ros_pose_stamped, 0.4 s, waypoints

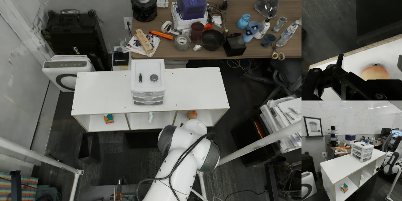R 561 -294 52, 37 -19 -91, 43 90 -2, 88. Camera 128 -20 1315, 46 0 -89, 0 -100 0
pose: {position: {x: 0.5611, y: -0.2943, z: 0.0520}, orientation: {x: 0.215, y: 0.953, z: -0.055, w: 0.208}}
gripper: {position: 0.0882}

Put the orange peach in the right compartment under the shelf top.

pose: {position: {x: 0.5402, y: -0.2884, z: 0.0642}, orientation: {x: 0.233, y: 0.952, z: -0.044, w: 0.193}}
